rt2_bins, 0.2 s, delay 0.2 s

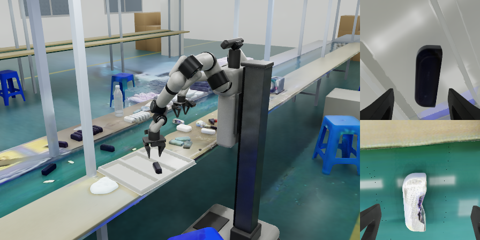R 464 -212 64, -1 1 -100, 6 100 1, 83. L 189 400 80, 3 0 -100, -56 -83 -1, 50. Camera -785 1532 807, 55 -76 -34, -81 -59 0

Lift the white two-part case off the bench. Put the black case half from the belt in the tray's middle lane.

0 107 152 128 128 128 131 16 170 120 122 123 113 151 112
